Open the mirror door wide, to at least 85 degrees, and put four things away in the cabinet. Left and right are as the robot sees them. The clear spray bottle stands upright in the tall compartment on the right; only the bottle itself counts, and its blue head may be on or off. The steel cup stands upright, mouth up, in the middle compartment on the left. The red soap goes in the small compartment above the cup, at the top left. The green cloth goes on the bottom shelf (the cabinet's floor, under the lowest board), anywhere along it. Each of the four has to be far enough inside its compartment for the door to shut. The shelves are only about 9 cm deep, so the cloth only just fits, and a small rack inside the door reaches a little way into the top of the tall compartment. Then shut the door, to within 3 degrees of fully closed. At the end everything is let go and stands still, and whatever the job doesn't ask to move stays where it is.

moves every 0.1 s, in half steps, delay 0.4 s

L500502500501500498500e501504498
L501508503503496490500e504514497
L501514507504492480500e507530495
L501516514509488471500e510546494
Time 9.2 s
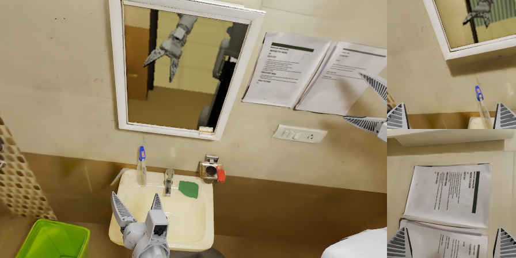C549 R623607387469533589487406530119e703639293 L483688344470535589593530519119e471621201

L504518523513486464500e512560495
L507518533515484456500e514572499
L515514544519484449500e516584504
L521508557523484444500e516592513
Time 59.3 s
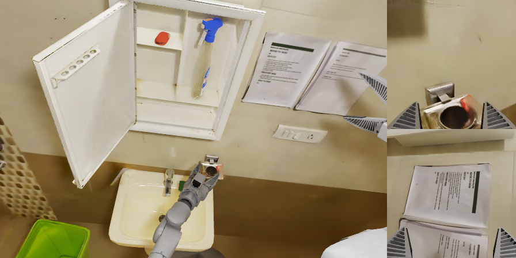C549 R623607387469533589487406530119e703639293 L557757415546530583588500452085e488692273

hold
R500502504e500500500
R503506515e499502497
R506514531e500504496
R509526546498504499500e499504493
R510538558e500502491
R510556565496504498500e499506486
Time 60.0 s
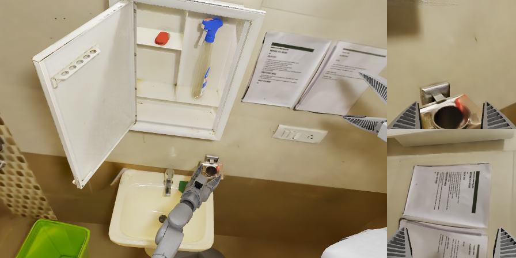C549 R623607388469533589487406530119e703639293 L558757414546530583587500452085e490693272

R513570568496504495500e500506479
R511586568495502493500e498506474
R511602563495500493500e498508467
R509618555495500493500e497508460
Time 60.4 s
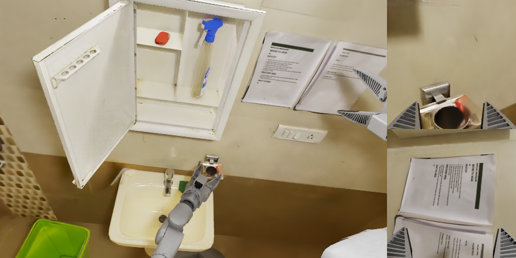C549 R625611398471532590487405530119e702641291 L558757414546530584588500452085e490693272

R508634541493500492500e497504455
R502646522493498492500e496498448
R498654504493496492500e494494440
R492658482490492493500e492488439
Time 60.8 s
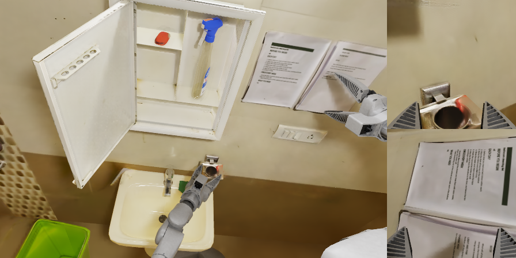C549 R627628412473534590483406531119e702643286 L558757414546530584588500452085e490693272

R484656462490490493500e493480437
R479650443492490493500e491474436
R475642425491488495500e491468438
R470628413489488499500e489464441
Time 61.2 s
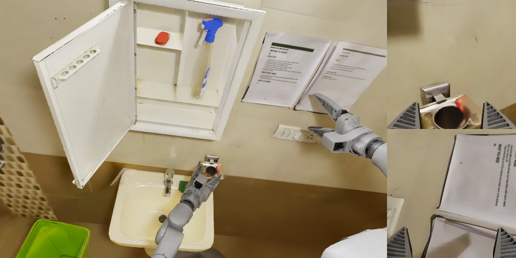C549 R627656416473538589478408533119e700644275 L558757414546530584588500452085e490693272

R468612405489488499500e488462446
R467592402491488500500e488460450
R468576405492490502500e487458457
R472562414491492504500e490462465
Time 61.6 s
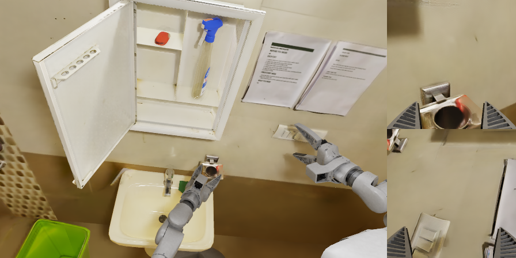C549 R621684405467543584472410534119e698639263 L558758414546530584588500452085e490693272

R476546428494492503500e492468473
R483532443495494502500e493474480
R491520463e495482488
R496510482e498492495
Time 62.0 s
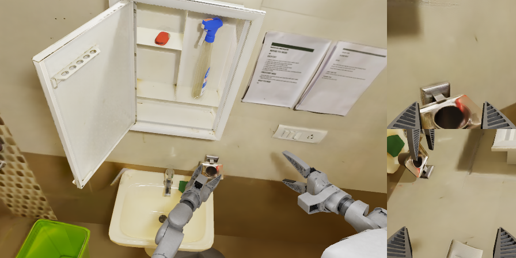C549 R613701386460546579470412536119e696632254 L558758414546530584588500452085e490693272

R498504495
R502502496
R502502496
hold
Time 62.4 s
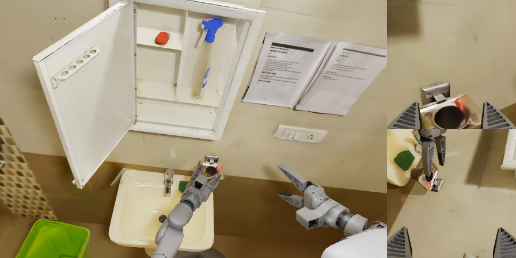C549 R610706377457548577470412537119e695628250 L558758414546530584588500452085e490693272

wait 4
R502504501e500504500
R513514509502500496500e496514498
R529530518507502490500e493530496
R541544529509504487500e489550496
R549554540511506483500e486564497
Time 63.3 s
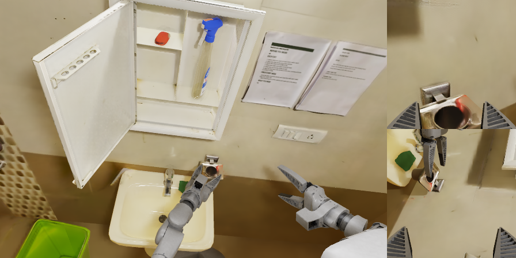C549 R610707377457548577470413538119e695628250 L558758414546530584588500452085e490693272

R551568544513504480500e481578501
R548578546515502476500e477586505
R539590546514500474500e473596512
R523596549514498471500e468602521
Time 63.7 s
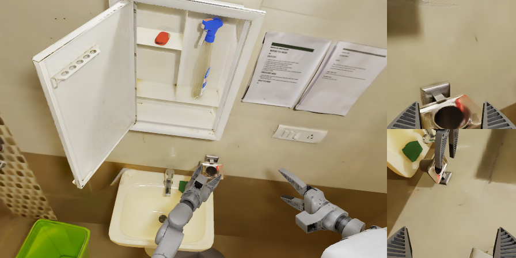C549 R616715379462548579463414535119e693634249 L558758414546530584588500452085e490693272

R505600550514494469500e463606530
R483598552516490470500e457606541
R464598553517484468500e454604550
R443592555518480467500e453600561
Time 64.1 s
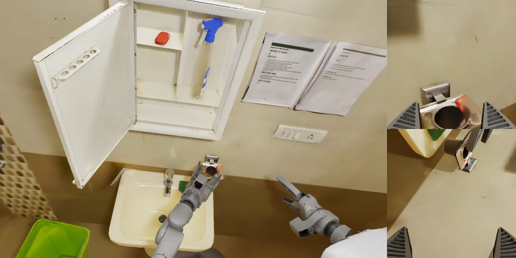C549 R624734384470548582447420528119e688650250 L558758414546530584588500452085e490693272

R423584558519476465500e450594571
R409570562522472464500e451586578
R401556565525470463500e450576584
R397542564526468464500e451566585
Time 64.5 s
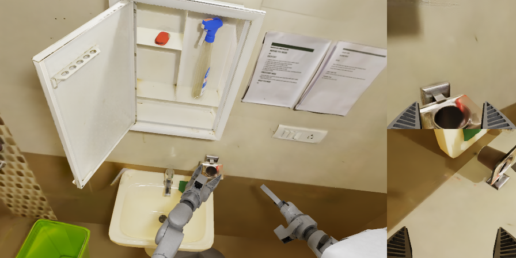C549 R619758389472548583427433514119e680669257 L558758414546530584588500452085e490693272

R398530565528466465500e453556586
R403520561529466468500e456546585
R412514557528468470500e460536581
R426504557527472471500e463528576
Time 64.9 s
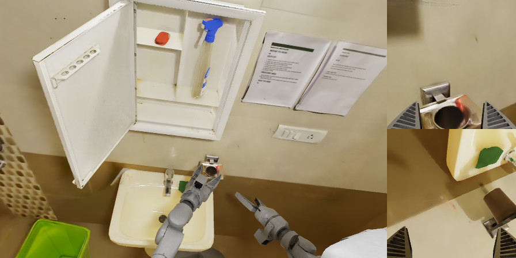C549 R599775394465545582412455488119e671684271 L558758414546530584588500452085e490693272

R438496555527476476500e468520567
R450496546522480480500e474514556
R466490541517486486500e482508542
R480486532511492492500e489504528
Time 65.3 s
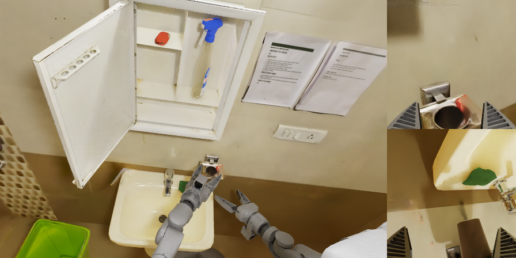C549 R579783400454541579411481458119e663693285 L558758414546530584588500452085e490693272

R491490520506498497500e494502515
R499494515
R499492515
R497490514
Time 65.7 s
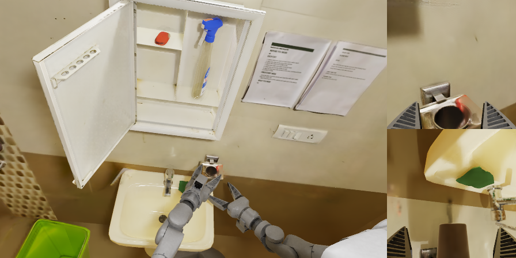C549 R570784405449537577416498445119e659695294 L558758414546530584588500452085e490693272

R496490511
R498490512
R500492509
R499496506
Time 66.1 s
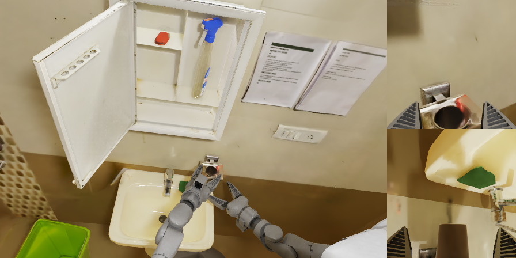C549 R570784406449537577417500445119e658695295 L558758414546530584588500452085e490693272

R500498504
R499498502
hold
hold
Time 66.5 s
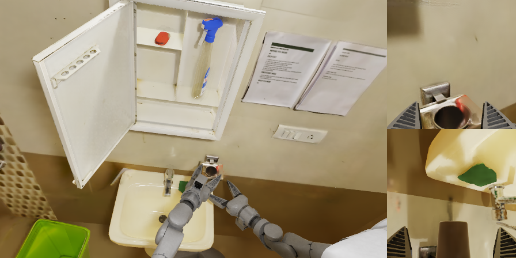C549 R570783407449536578417500445119e658696295 L558758414546530584588500452085e490693272

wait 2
R492506511500500500495
R482514524500500500495
R475514530500500500494
R473512533500500500494
R471512532499500502494
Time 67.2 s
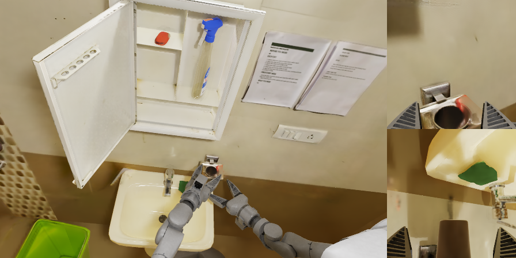C549 R570783408449536578416500445117e657696296 L558758414546530584588500452085e490693272

R473512533499500502494
R477508526499500502494
R481506522502500501494
R486506517502500501494
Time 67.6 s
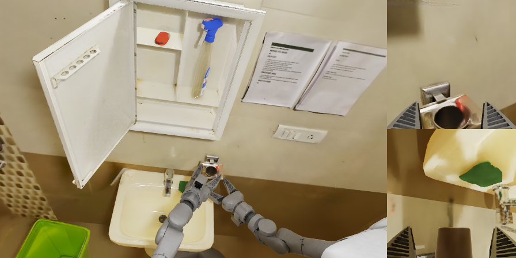C549 R566786414449537578416501445108e650698299 L558758414546530584588500452085e490693272

R484504516500498500494
R488500509499498502494
R495500504499500502494
R500500500500500500494
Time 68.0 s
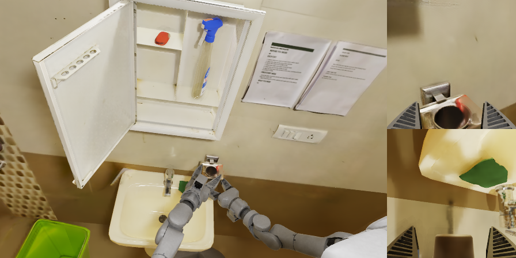C549 R562789419449537578416500445098e643699303 L558758414546530584588500452085e490693272

R499498502500500500494
R500500500500500500494
R502502501500500500494
R502500501500500500494
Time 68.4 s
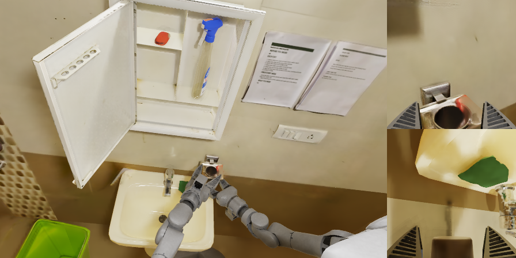C549 R561789420449537578417500445088e641700304 L558758414546530584588500452085e490693272

R497498501500500500494
R498498499500500500494
R503502499500500500494
R503502499500500500494
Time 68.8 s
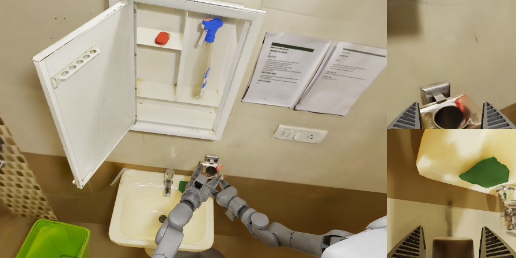C549 R561789420449537578417500445078e641700304 L558758414546530584588500452085e490693272

R500500500500500500494
R498498499500500500494
R498500499500500500494
R503504499500500500494
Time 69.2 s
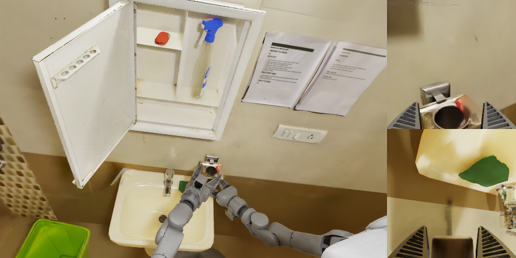C549 R561789420449537578417500445068e641700304 L558758414546530584588500452085e490693272

R503502499500500500494
R497498501500500500494
R497498501500500500495
R502500501500500500495
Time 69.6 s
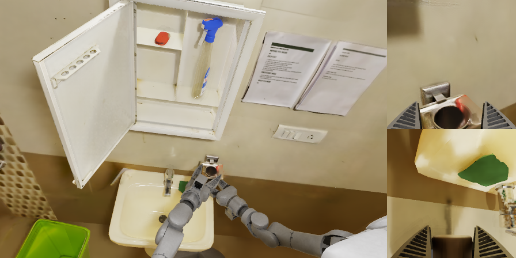C549 R561789420449536578417500445058e641700304 L558758414546530584588500452085e490693272

R502500501500500500507
hold
R500488500
R500476500
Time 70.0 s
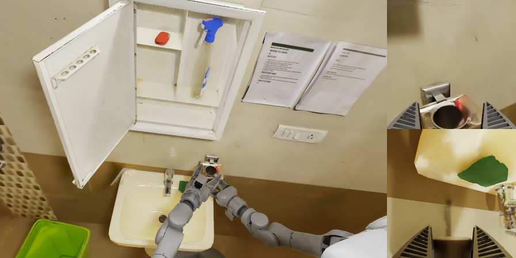C549 R560789420448536578417500445056e641700304 L558758414546530584588500452085e490693272

R505476496
R508480493
R508480493
R508482493
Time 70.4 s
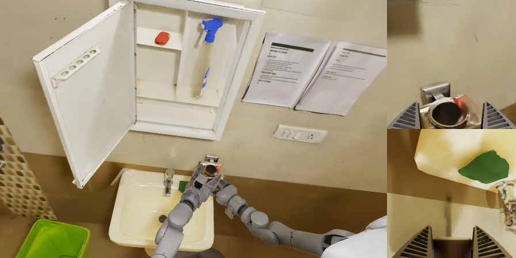C549 R560786421448536578417500444056e642699304 L558758414546530584588500452085e490693272

R508494493
R508504493
R508508493
R507508495
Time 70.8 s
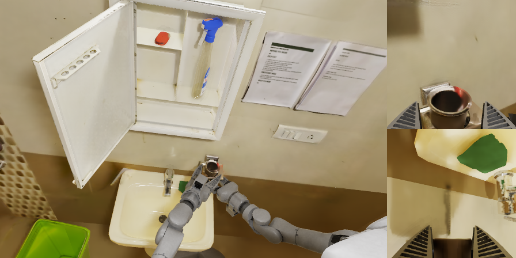C549 R559780421448535578417500444056e648698304 L558758414546530584588500452085e490693272

R509508496
R507508495
R505506496
R503502499
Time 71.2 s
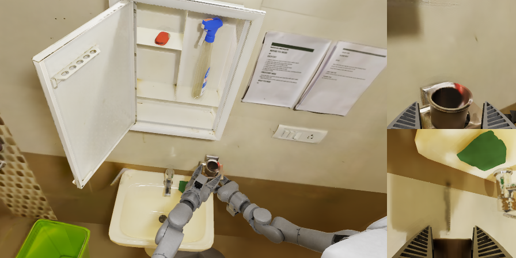C549 R559779421448536578417500444056e650698304 L558758414546530584588500452085e490693272

hold
hold
hold
L508508511
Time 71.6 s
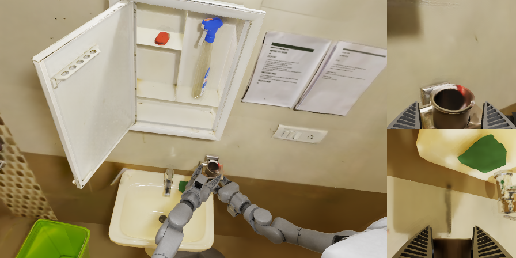C549 R560780421448536578417500444056e650698303 L558758414546530584588500452085e490693273

L515514519
L515506518
L514502517
L515504515
L515502515
L511500513
L510500510
